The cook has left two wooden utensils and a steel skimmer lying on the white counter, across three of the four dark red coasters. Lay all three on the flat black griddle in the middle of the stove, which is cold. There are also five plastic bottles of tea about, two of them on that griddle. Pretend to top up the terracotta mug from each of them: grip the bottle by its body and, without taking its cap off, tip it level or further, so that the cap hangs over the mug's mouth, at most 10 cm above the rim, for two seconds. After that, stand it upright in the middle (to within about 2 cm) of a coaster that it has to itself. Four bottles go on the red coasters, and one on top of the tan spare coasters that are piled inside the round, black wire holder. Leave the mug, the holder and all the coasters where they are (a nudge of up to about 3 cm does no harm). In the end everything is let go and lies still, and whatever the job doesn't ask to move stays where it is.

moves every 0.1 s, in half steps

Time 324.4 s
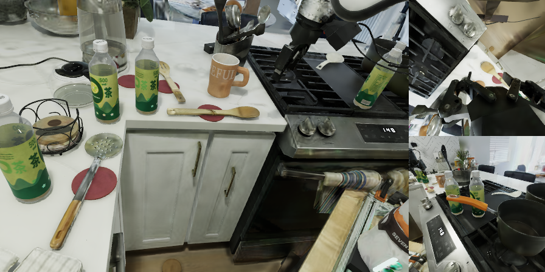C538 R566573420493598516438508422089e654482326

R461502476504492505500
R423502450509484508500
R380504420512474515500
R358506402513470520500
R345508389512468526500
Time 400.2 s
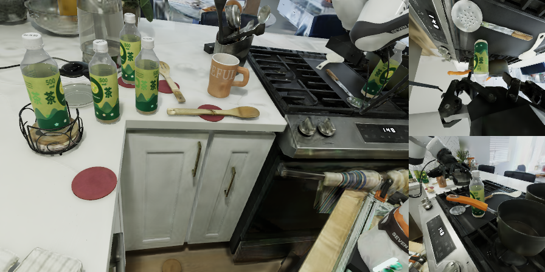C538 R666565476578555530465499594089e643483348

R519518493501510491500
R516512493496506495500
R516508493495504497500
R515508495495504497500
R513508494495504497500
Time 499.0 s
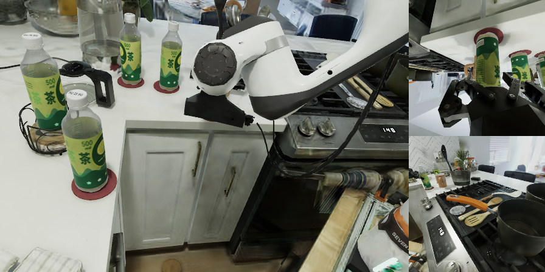C538 R525584423515552584401501517089e615488344

R490480468
R485458434
R483438407497500501500
R489422389
R498412397477502502500
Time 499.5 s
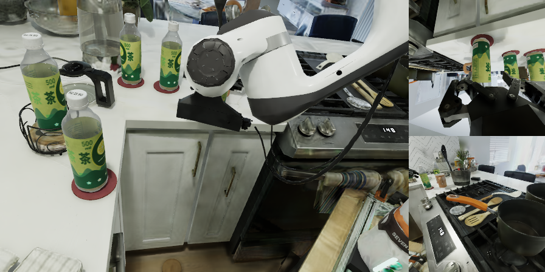C538 R520578411513553584401498516089e617487341

R505408413457502504500
R510416438451502503500
R508424453456500503500
R508454472471498501500
R508482486485496498500
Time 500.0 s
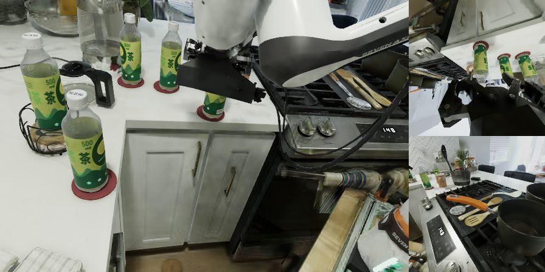C538 R519565400511570571402498518089e626484338

R508500495490496496500
R507506497493498496500
R507506497493498496500
R508506495493498496500
R508506495493498496500
R507504497495498497500
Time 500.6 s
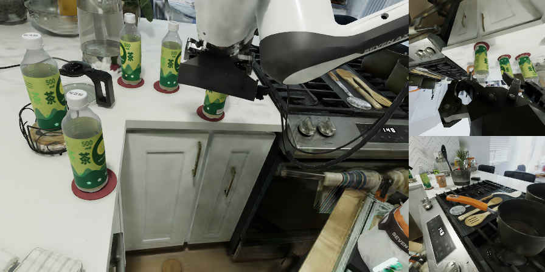C538 R520566400512571569402500518089e626484338

R504502498
hold
R502498497
R502498497
R502498497
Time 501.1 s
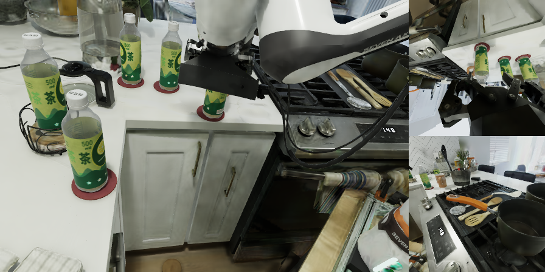C538 R520566400512572568401501517089e626484338

hold
hold
R503498499
R504498500
hold
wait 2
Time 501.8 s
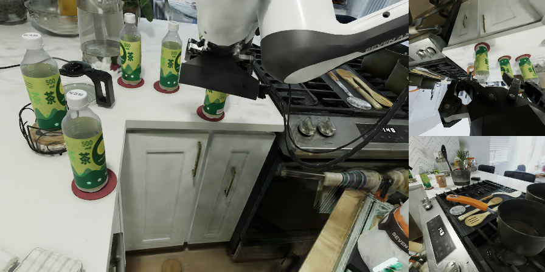C538 R520566399512572568401500517089e627483337

hold
hold
hold
hold
hold
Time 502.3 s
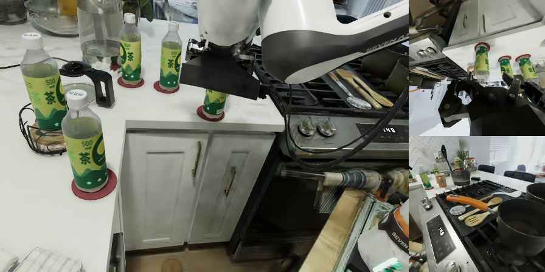C538 R520566399512572568401500517089e627483337

hold
hold
hold
hold
hold
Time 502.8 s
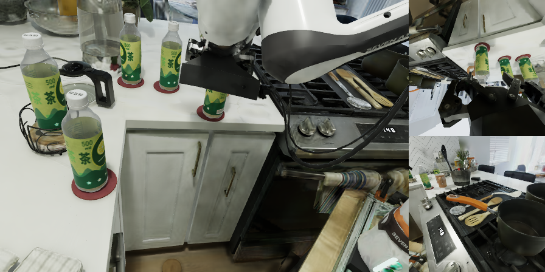C538 R520566399512572568401500517089e627483337

hold
hold
hold
hold
hold
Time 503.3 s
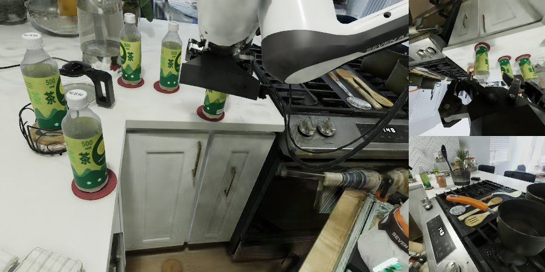C538 R520566399512572568401500517089e627483337

done
